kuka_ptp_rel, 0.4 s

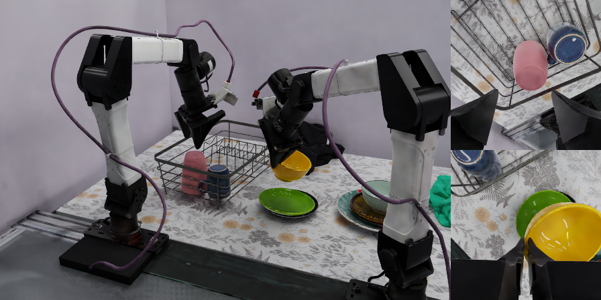R joints 52 95 76 -35 -1 -1, 250 20 155, 35 47 -81, 80 -60 0, 5. L joints -11 83 76 -67 6 31, 274 254 174, 25 -16 -95, -66 -75 -5, 76. Camera -684 -224 579, 86 35 -38, 37 -93 0

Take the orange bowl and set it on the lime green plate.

R: PTP_REL {A1 3.71, A2 7.03, A3 6.01, A4 -5.79, A5 6.29, A6 0.28}
R: GRIP(0.0)
L: PTP_REL {A1 -0.17, A2 0.01, A3 0.42, A4 -0.32, A5 -0.13, A6 0.12}
